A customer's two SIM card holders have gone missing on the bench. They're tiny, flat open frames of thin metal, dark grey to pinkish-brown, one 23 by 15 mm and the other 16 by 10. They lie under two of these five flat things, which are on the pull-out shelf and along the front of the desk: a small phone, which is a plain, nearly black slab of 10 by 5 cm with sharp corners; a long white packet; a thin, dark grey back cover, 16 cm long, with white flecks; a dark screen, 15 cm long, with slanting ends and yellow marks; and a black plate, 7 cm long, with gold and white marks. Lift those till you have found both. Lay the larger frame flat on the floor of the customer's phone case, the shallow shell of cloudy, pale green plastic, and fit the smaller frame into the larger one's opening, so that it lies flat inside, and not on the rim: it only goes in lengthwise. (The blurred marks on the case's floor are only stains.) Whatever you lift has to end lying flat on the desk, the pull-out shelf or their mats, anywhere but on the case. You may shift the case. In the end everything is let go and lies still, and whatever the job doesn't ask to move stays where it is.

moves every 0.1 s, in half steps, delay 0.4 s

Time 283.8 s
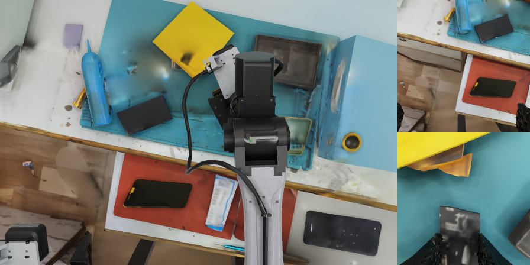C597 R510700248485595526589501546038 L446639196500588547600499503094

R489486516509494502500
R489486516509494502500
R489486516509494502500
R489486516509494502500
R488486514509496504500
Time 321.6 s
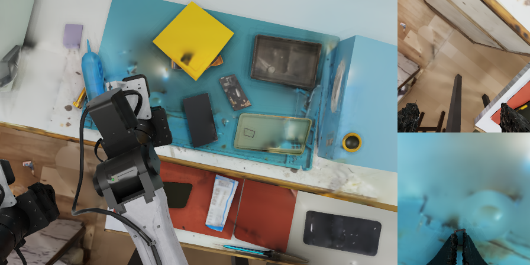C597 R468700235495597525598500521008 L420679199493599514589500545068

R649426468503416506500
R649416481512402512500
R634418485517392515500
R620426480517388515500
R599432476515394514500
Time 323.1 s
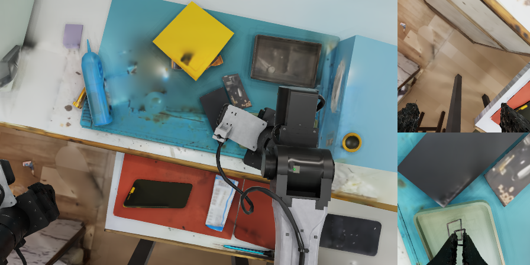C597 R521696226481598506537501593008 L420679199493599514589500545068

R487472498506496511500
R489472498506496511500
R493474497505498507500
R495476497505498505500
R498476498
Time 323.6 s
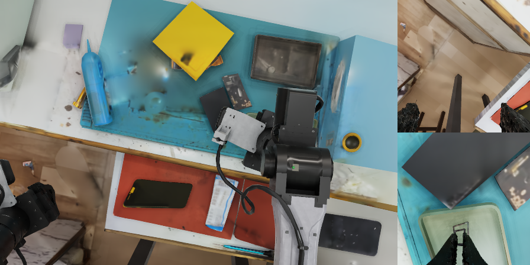C597 R521697226479598506536502593008 L420679199493599514589500545068

R498476500
R500482500
R502492500
R502498498
hold
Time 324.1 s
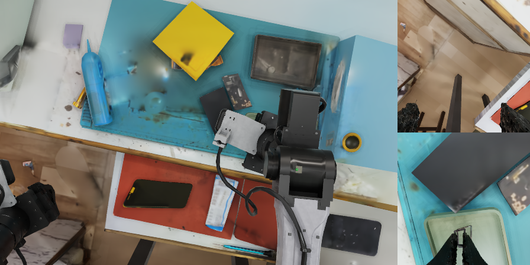C597 R520695226475597507534502594008 L420679199493599514589500545068

hold
R508510499
R516520499
R516524499
R512528500498502498500
R507526505
R501524508
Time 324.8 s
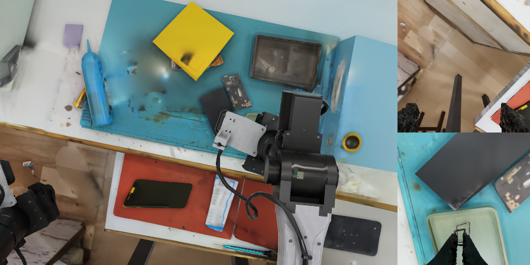C597 R520693226475597508534501594008 L420679199493599514589500545068

R502524510
R502526510
R502522510
R502518510
R502516510
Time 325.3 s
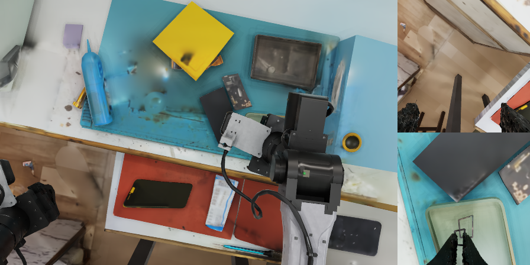C597 R522696224475597506535503594008 L420679199493599514589500545068

R502514510
R501514508
R501512506
R500512502
R500510500
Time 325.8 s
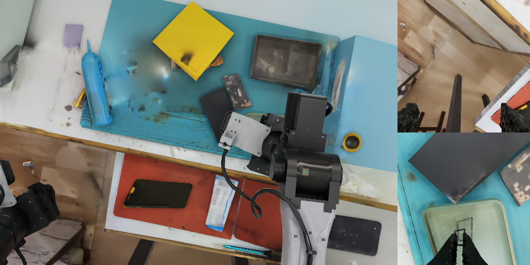C597 R522697225475597507535502594008 L420679199493599514589500545068

R502510498
R500508498
R500508498
R500508498
R502508498
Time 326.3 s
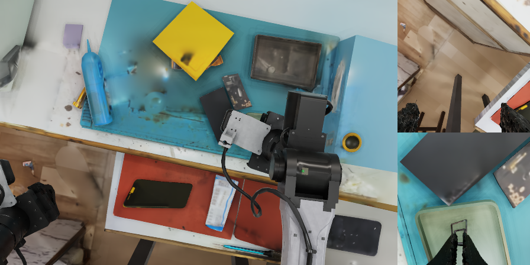C597 R522698226476597509535500594008 L420679199493599514589500545068

R502508498
R500508498
R500508498
R500506498
hold
hold
hold
hold
R498500498
R496500499
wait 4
R498498500
R496498501
R496498501
R496498501
R496498501
R496498503
R496498503
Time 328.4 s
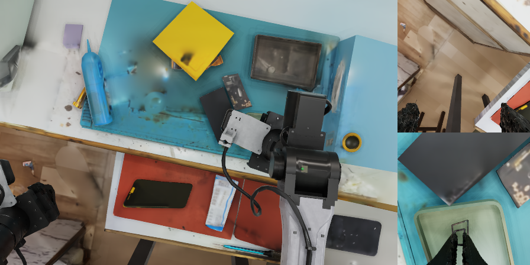C597 R522699225476597508535501593008 L420679199493599514589500545068

R496498503
R496498503
R496498503
R496498503
R498498502
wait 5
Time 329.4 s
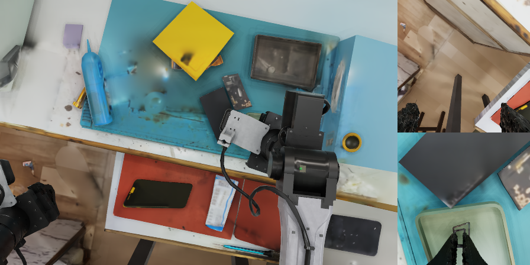C597 R522699226476597508536501593008 L420679199493599514589500545068

hold
hold
hold
hold
R500498502
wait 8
R500498502
hold
hold
hold
hold
hold
hold
R499504496
R499504496
R499504496
R499504496
R499504496
R499504496
R499504496
R499504496
R500504498
hold
hold
hold
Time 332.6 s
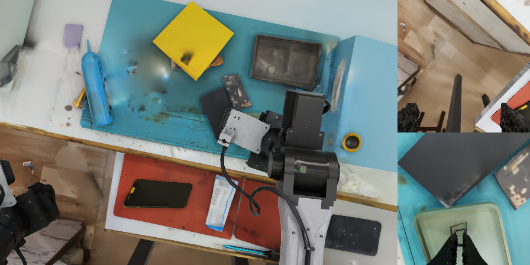C597 R522699226476597508536501593008 L420679199493599514589500545068

R500500500500500500507
R500500500500500500507
R500500500500500500505
hold
hold
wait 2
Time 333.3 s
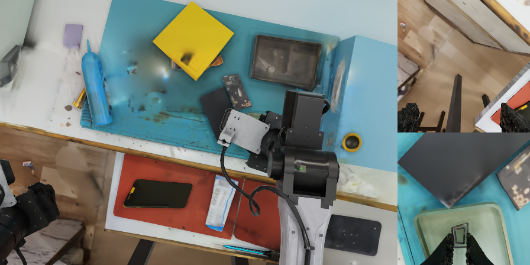C597 R522699226476597508536501593014 L420679199493599514589500545068

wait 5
R500482500
R500464500
R500446500
R497430496
R482446481493528497500
R467466465484556493500
R450480452480584490495
R444466460487602484495
R453458474494608481495
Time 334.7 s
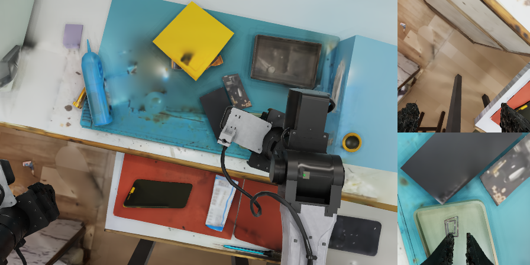C597 R522691228477596512538497593014 L420679199493599514589500545068

R467462486500612480500
R485480495503584485500
R499496496506558491500
R509500504509534494500
R510496510513520495500
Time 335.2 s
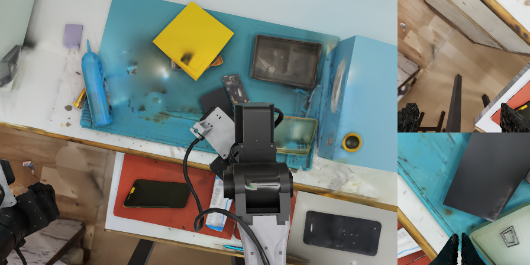C597 R509694219490599504578506562004 L420679199493599514589500545068

R507480517516510497500
R505472517516506497500
R505466515514502497500
R505466513514502497500
R504466511512500498500
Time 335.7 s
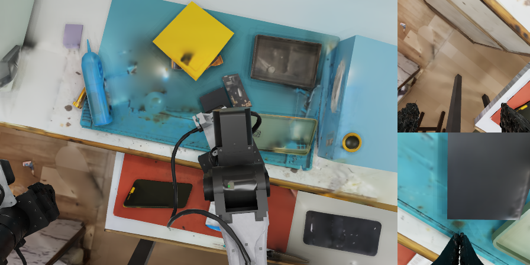C597 R508700216495600502591504541004 L420679199493599514589500545068

R504466509512500498500
R503468508510500498500
R501476506508500499500
R501488504
hold
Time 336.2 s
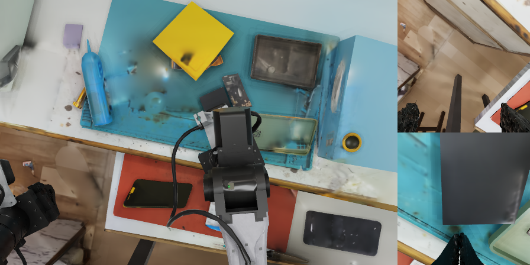C597 R508699217496600504591502540004 L420679199493599514589500545068

hold
hold
R498512500
R498520500
R498528502
